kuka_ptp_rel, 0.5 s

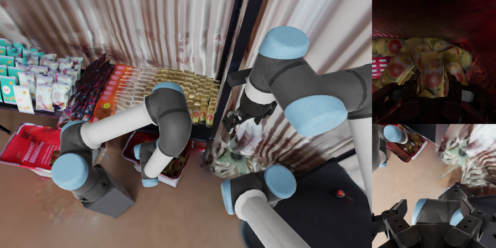R joints -226 -133 107 -62 -90 -5, 108 -204 876, -3 -1 -100, 37 -93 0, 85. L joints -207 -21 133 -206 -85 -58, 247 56 194, 11 -6 -99, -28 -96 3, 40. Camera -193 -31 1397, 50 0 -87, 4 -100 2

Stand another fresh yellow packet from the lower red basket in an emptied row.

L: PTP_REL {A1 0.16, A2 0.91, A3 -0.72, A4 -0.23, A5 -0.01, A6 0.16}
L: GRIP(40.1)
